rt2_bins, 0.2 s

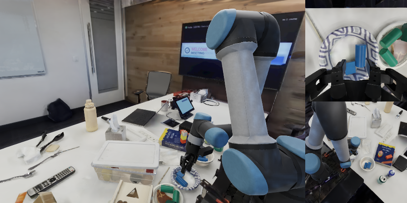R 344 -30 83, 5 24 -97, 16 96 25, 41. Camera 91 546 662, 62 -71 -34, -75 -66 3

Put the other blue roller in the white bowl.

0 128 128 128 128 128 128 130
